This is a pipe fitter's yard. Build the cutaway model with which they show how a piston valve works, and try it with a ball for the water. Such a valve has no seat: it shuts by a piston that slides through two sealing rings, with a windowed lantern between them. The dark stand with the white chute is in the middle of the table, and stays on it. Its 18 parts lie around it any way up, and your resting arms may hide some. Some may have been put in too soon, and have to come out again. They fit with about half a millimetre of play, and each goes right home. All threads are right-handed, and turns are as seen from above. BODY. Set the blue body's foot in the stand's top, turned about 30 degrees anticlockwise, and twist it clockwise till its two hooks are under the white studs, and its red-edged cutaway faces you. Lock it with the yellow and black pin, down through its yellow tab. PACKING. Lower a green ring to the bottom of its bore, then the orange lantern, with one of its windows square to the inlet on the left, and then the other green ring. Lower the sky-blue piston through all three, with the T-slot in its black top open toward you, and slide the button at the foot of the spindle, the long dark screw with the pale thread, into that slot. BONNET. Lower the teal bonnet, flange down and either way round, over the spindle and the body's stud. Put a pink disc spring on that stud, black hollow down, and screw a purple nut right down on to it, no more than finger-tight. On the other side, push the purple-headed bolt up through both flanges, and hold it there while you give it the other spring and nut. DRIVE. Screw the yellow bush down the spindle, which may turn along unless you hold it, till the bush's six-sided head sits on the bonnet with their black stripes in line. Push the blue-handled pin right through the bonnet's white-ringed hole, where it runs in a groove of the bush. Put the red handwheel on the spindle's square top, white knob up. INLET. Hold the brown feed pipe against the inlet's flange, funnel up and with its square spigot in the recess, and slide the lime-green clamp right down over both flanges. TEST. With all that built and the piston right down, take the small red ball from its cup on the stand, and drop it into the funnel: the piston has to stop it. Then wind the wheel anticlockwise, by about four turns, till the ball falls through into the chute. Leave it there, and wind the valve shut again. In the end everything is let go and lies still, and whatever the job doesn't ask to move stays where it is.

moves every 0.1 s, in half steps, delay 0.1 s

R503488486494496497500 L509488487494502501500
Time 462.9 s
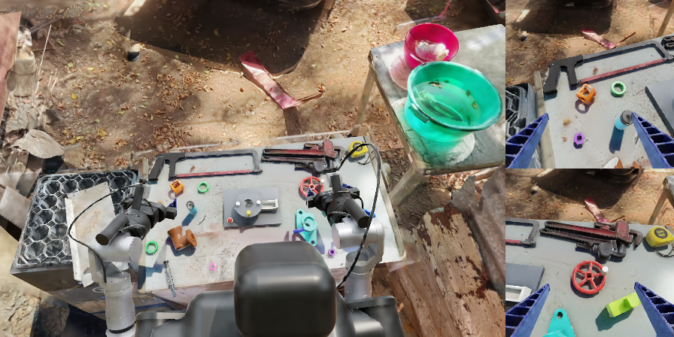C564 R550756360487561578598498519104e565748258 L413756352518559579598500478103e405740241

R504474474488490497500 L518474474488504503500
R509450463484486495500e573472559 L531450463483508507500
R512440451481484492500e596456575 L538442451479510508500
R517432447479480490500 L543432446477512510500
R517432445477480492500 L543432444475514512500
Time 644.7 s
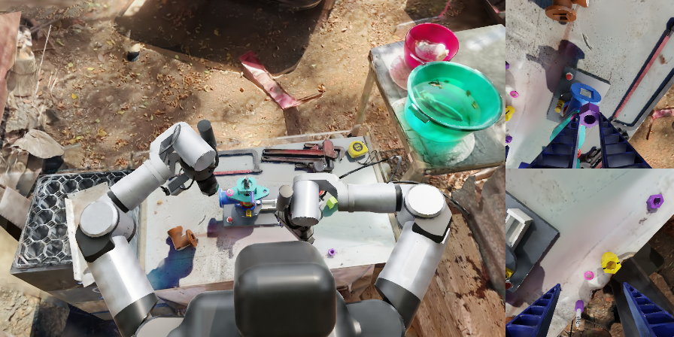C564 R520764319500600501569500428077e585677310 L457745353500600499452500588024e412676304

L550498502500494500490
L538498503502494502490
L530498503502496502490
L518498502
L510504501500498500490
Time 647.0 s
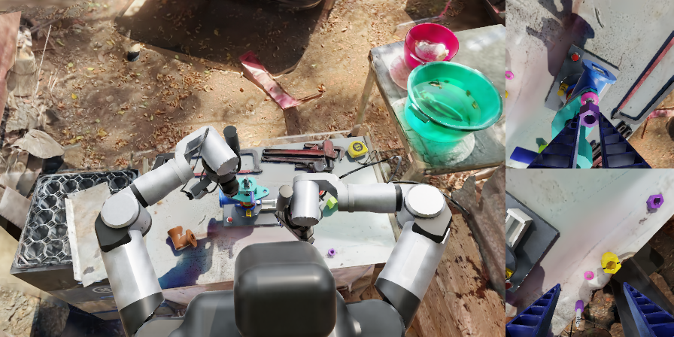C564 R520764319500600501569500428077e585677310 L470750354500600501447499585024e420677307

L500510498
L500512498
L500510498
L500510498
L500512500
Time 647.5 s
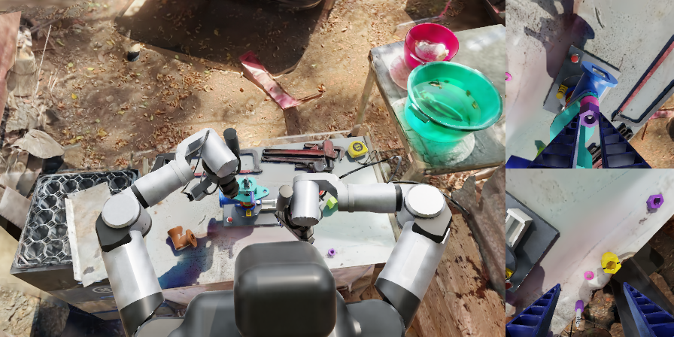C564 R520764319500600501569500428077e585677310 L470752353500600501447499585024e420678307

L500512498
L500500500
hold
L500500500
hold
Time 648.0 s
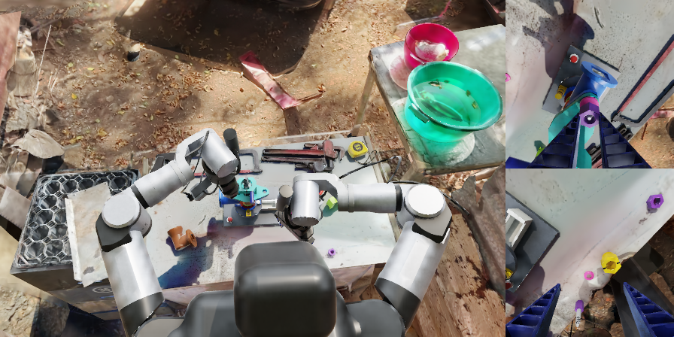C564 R520764319500600501569500428077e585677310 L470753354500600501447499585024e420678307

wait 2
L500502498500540500490
L500502498500578502490
L500504500500588502490
L500504498500590500490
L500504498498588500490
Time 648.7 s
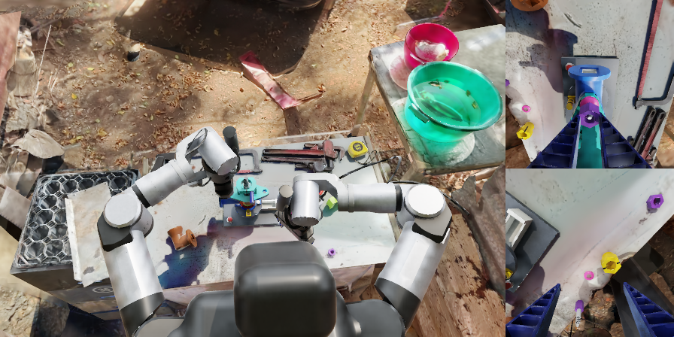C564 R520764319500600501569500428077e585677310 L470753354500600502509498600024e421679308

L500506498498588502490
L500504498500550502490
L500504496500510500490e502512500
L500504496e500512500
L500504496
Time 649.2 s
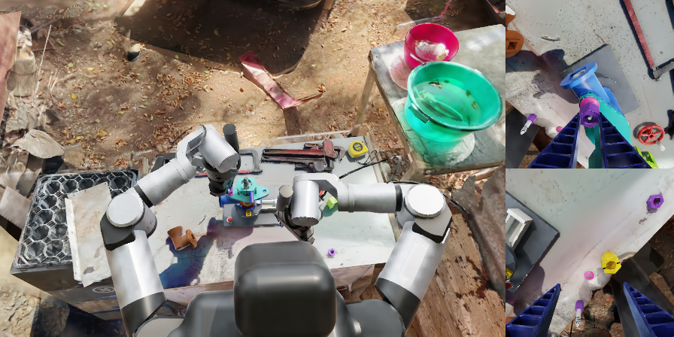C564 R520764319500600501569500428077e585677310 L470753354500600502546498589024e422680308

L500504496
L498504496
L498504496
L498504496
L498504496498500502514
L498504496498500502508
L498504498
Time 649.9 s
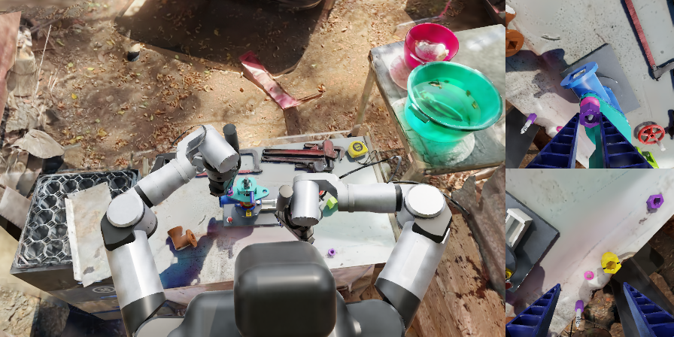C564 R520764319500600501569500428077e585677310 L470753354500600502546499589033e422680308

hold
hold
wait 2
L500500500500462498500
L502500500500422498500
L502500500500410498500
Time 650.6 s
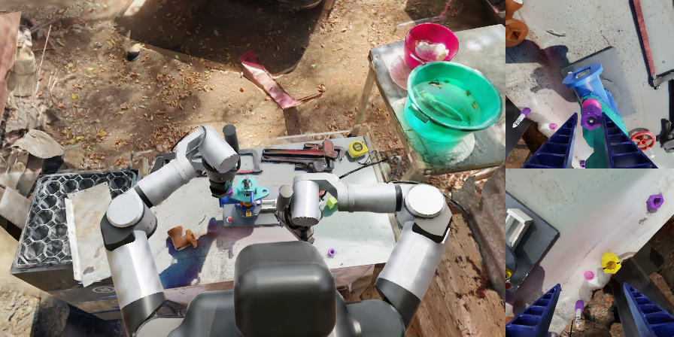C564 R520764319500600501569500428077e585677310 L470753354500600501517499598032e421681308

L502500500500410498500
L500500500502410498500
L502500500502410500500
L502500498500450500500
L502498500500490500500e500510500
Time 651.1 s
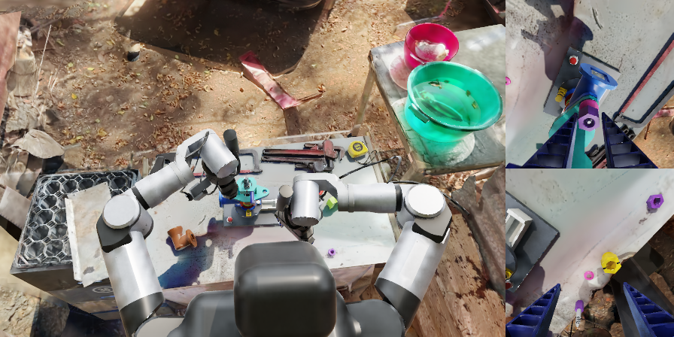C564 R520764319500600501569500428077e585677310 L469754353499600501446499584032e420681307

Le500510500
L504500498
hold
hold
L502500502500500498480
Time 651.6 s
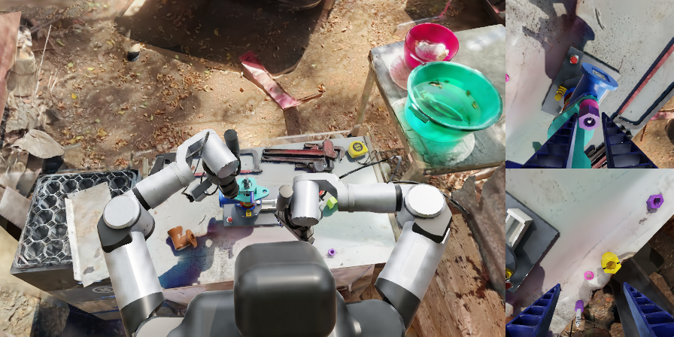C564 R520764319500600501569500428077e585677310 L470753353499600501446499584032e420682307

L502500502500500498480
L500500500500500500489
L500500500500500500489
L500500500500500500489
hold
L500502500
L500502500500540500490
L500502500500580500490
L500502500500590502490
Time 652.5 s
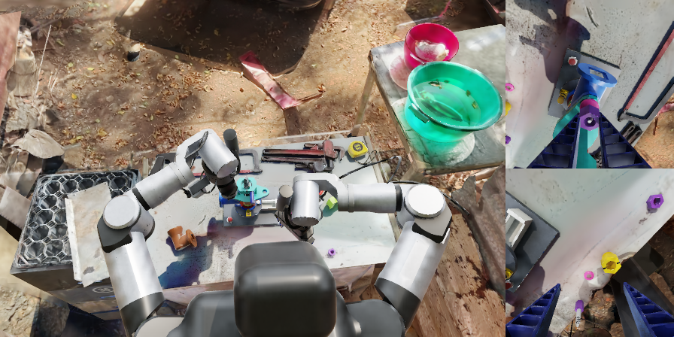C564 R520764319500600501569500428077e585677310 L470754353500600502474499597024e420682307

L500502500500592502490
L502504498500592502490
L502504498500592502490
L500502496498550502490
L500502496498510500490
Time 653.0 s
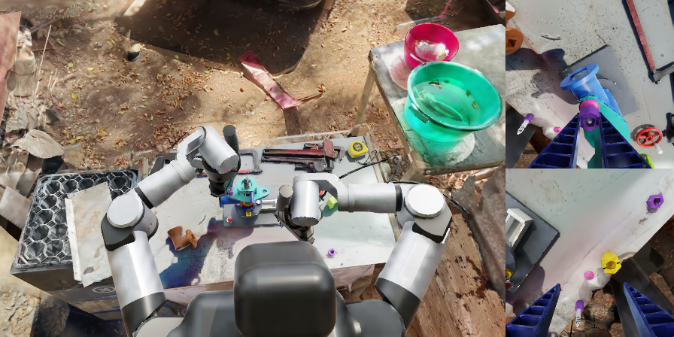C564 R520764319500600501569500428077e585677310 L470754354500600502547498588024e422682308

L500502496
L500502496
L500502496
L500502496
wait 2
L502502498500500500514
L502502498500500500508
hold
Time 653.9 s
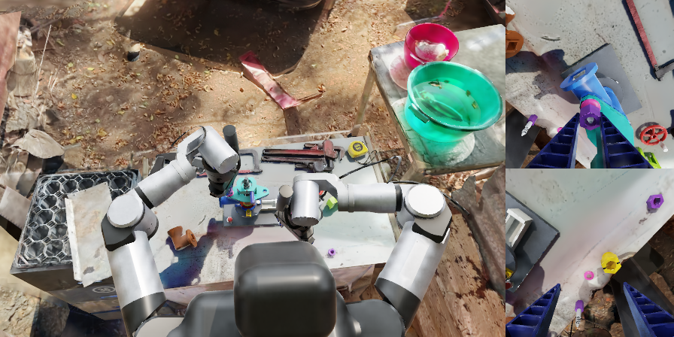C564 R520764319500600501569500428077e585677310 L470754353500600501547499588033e422682308

L500498504
L500498504
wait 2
L500498502500460500500
L500496502500420500500
L500496500500410498500
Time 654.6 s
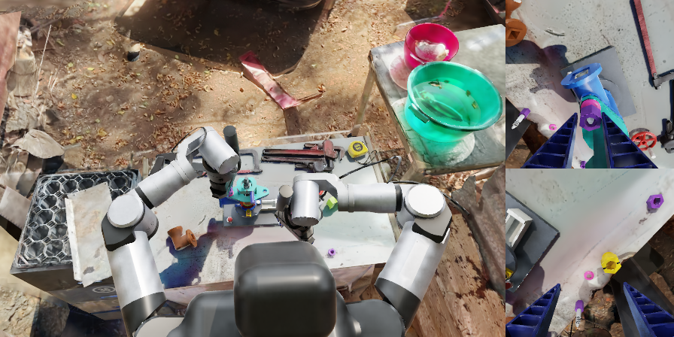C564 R520764319500600501569500428077e585677310 L470754354500600501518499598032e421682308

L500496500500410498500
L498498498500410498500
L498498498500412500500
L498500498500452500500
L500500500500490500500
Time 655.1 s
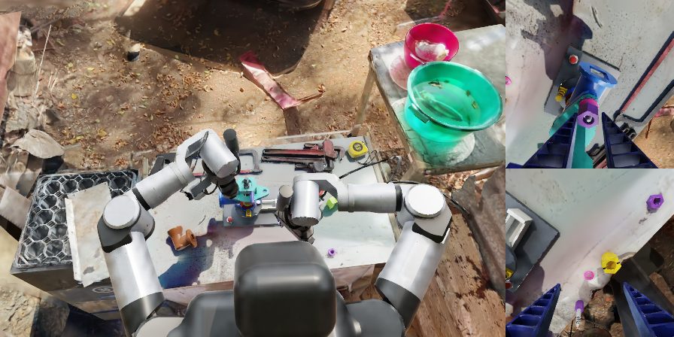C564 R520764319500600501569500428077e585677310 L470753354500600501447499585032e420682307

hold
hold
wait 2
L498500500500500500480
L498500500500500500480
L500500500500500500489
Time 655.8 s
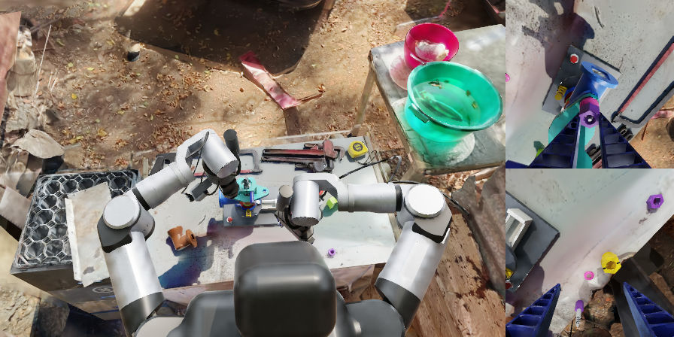C564 R520764319500600501569500428077e585677310 L470753354500600501447499585024e420682307

L500500500500500500489
L500500500500500500489
L500502500
hold
L500504500500540500490
L500504500500580502490
L500504500500588502490
L500504498500588502490
L500504498498590502490
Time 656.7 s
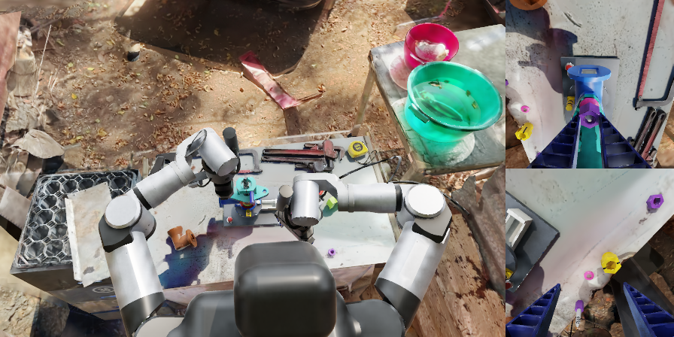C564 R520764319500600501569500428077e585677310 L470754354500600502508498600024e421682308

L500504498498590502490
L500504498500550500490
L500504498500510500490
L500502496
L498502498
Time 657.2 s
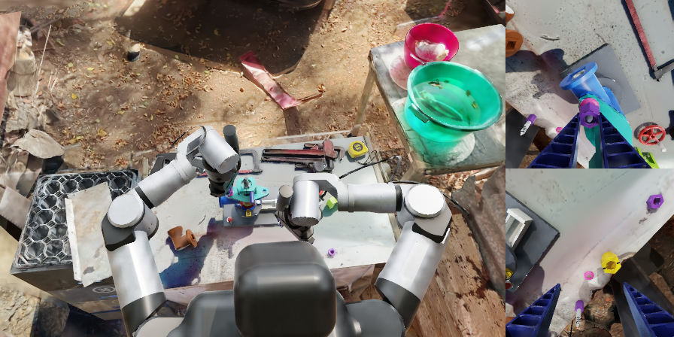C564 R520764319500600501569500428077e585677310 L470754354500600502546498589024e422682308

L498504498
L498504498
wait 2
L500502498498500500514
L500502498498500500508
hold
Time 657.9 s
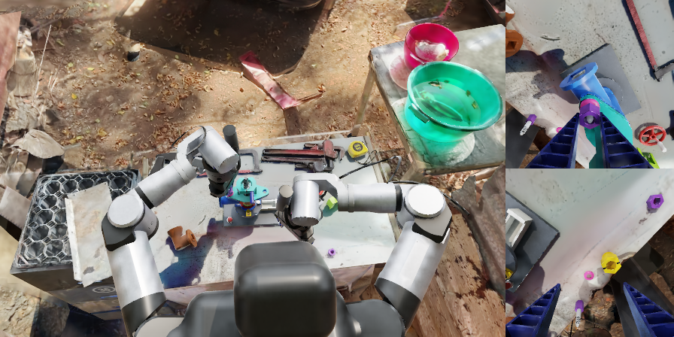C564 R520764319500600501569500428077e585677310 L470754354500600502546498589033e422682308

hold
hold
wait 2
L500498500500460500500
L500498500500420500500
L500498500502410498500
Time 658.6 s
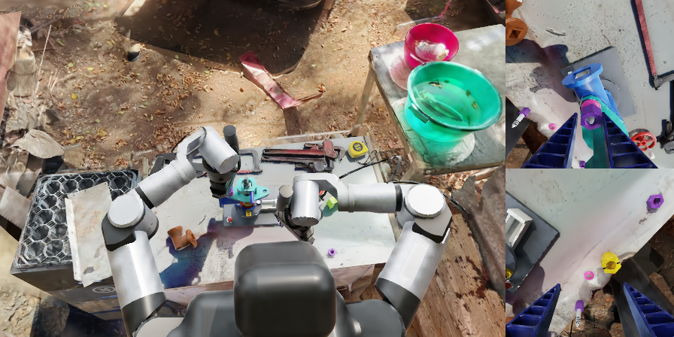C564 R520764319500600501569500428077e585677310 L470754354500600501517499599032e421682308

L500500502502412498500
L500500500500412498500
L502498500500410498500
L500498502502450500500
L502498502502490500500
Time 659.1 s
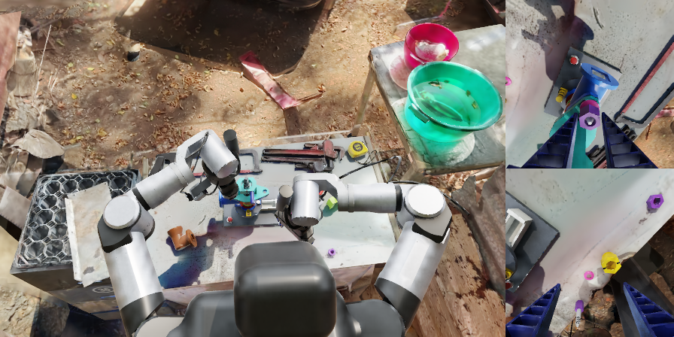C564 R520764319500600501569500428077e585677310 L470754353500600501446499584032e420682307

hold
hold
L500500502500500500480
L500500502500500500480
L500500502500500500489
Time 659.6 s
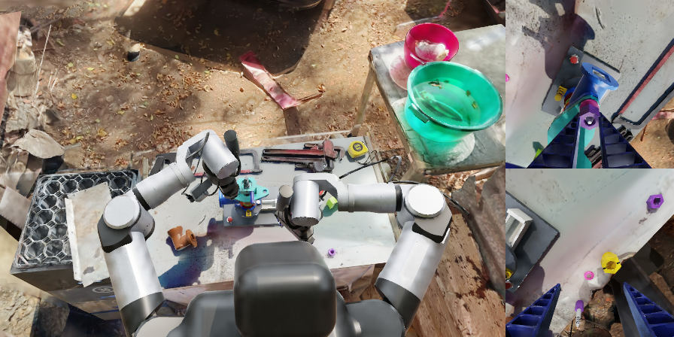C564 R520764319500600501569500428077e585677310 L470754353500600501446499584024e420682307

L500500500500500500489
L500500500500500500489
hold
L500502500
L500502500500540500490
L500502500500580500490
L500502500500590500490
L500502500500590502490
L500504498500590502490
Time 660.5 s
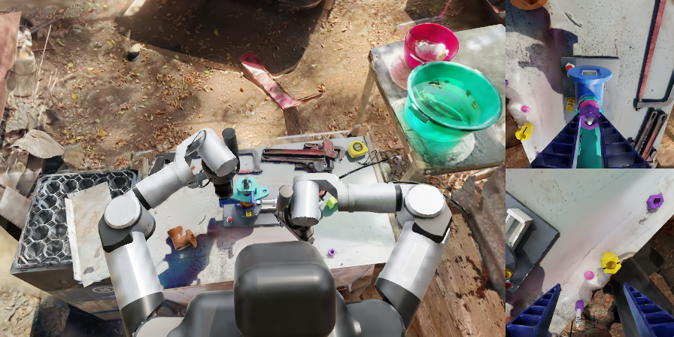C564 R520764319500600501569500428077e585677310 L470754354500600502509498600024e420682308

L500504498500590502490
L500502498498552502490
L500502496498510500490
hold
hold
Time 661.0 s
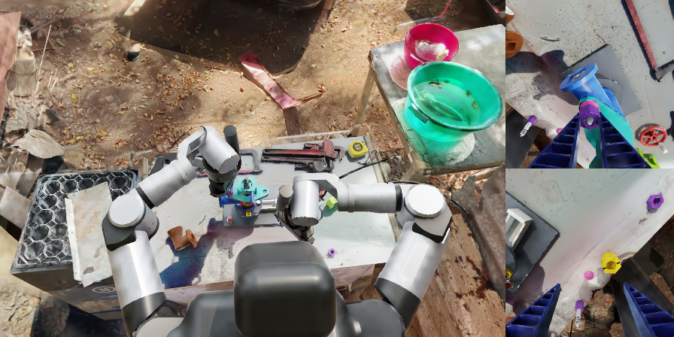C564 R520764319500600501569500428077e585677310 L470754354500600502546498589024e422682308

hold
hold
hold
L500502498498500500514
L500502498498500500508
hold
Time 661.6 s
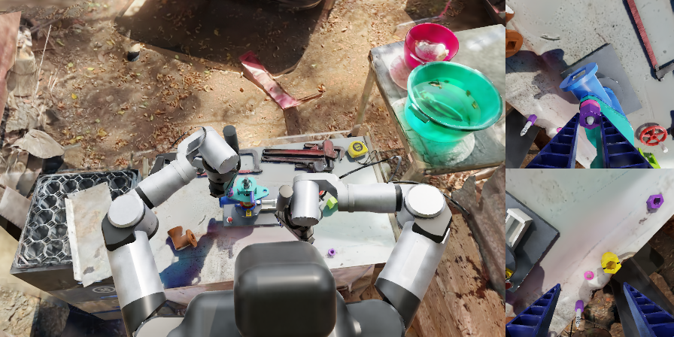C564 R520764319500600501569500428077e585677310 L470755353501600501546499589033e422682308

hold
hold
hold
hold
L500498502502460500500
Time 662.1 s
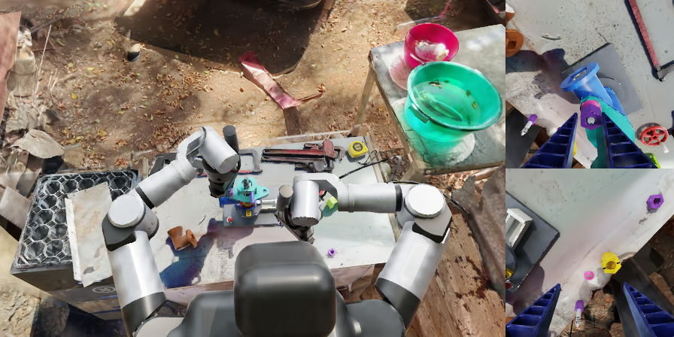C564 R520764319500600501569500428077e585677310 L470755353500600501546499589032e422682308

L500498502500420500500
L502498500500412498500
L502500500500410498500
L502498498502410498500
L502498498502410498500
